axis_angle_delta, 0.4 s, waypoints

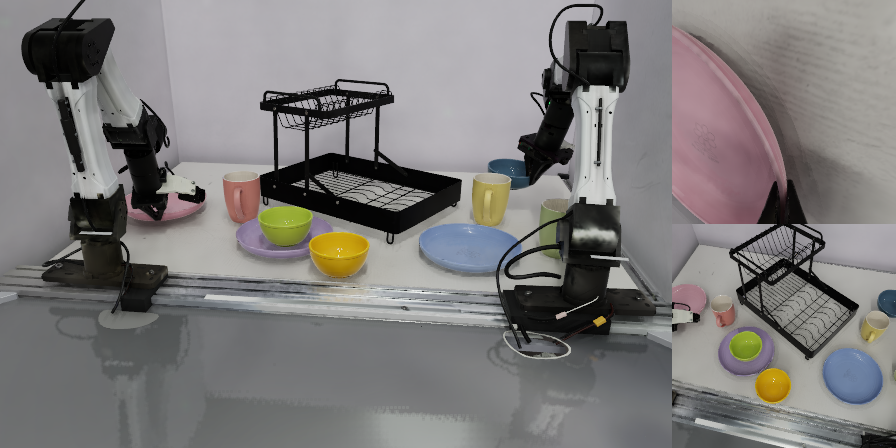R 455 -402 85, 19 20 -96, 69 67 28, 6. L 289 428 27, 43 9 -90, -87 -23 -44, 4. Camera -853 -112 498, 92 11 -38, 12 -99 0

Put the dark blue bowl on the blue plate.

right position: -1.0 -1.0 2.0; rotation: -0.09 0.25 -0.96 4.4; gripper: 0.0
left position: 0.0 0.0 0.1; gripper: 2.3
